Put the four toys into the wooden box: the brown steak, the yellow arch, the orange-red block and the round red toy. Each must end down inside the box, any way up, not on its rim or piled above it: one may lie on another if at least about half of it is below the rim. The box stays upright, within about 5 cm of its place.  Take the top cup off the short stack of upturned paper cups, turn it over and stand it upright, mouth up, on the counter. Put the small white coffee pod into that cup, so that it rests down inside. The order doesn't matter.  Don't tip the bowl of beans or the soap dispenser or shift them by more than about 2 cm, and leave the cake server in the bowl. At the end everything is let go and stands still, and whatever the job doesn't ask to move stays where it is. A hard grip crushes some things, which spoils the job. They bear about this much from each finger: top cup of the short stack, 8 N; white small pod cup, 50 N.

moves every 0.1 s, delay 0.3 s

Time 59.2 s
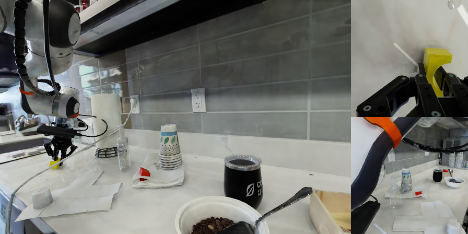C506 R359569442476597495405475480016e420451349

R500499499
R500499499
R500499499
R501499500
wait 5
R501496500
R500492500
R501481500
R500472499
R503463496499499500490
R506458491
R518459483498496499490
R527462474498494499490
R539467464499490499490
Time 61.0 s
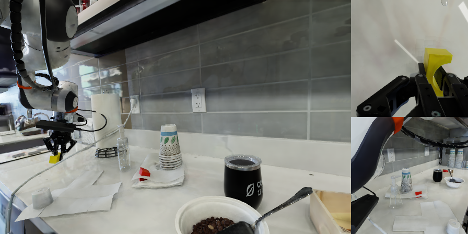C506 R360561444477597498405477480016e420448346

R547470457500487500490
R553473451500486499490
R556475449500485499490
R555476447501485499490
R554477447501484499490
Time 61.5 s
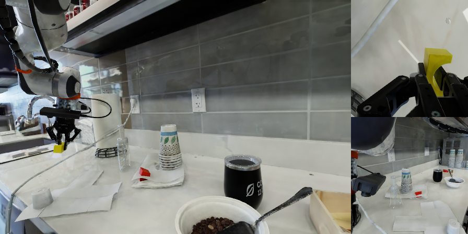C506 R371549437480598498406480472016e423438336

R553478448502484499490
R552478449502484498490
R551478450502484498490
R551478450502484499490
R551479451502485499490
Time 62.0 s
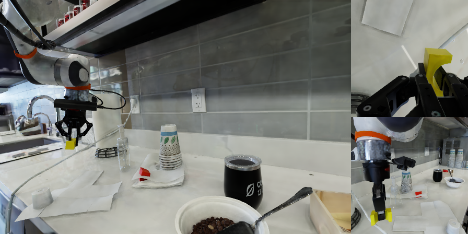C506 R394543422484599497412484456016e424427318

R551480452502486500490
R550481452502487500490
R549482453502487501490
R547484454502488501490
R546485454502489501490
